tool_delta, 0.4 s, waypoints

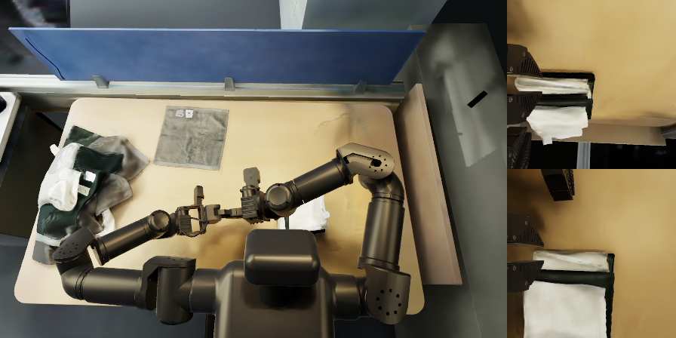R 66 1057 220, 26 96 2, 96 -26 10, 18. L -20 1111 246, 90 42 13, 42 -91 5, 17. Camera 1200, 0 93 36, 100 0 0

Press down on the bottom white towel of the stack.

done
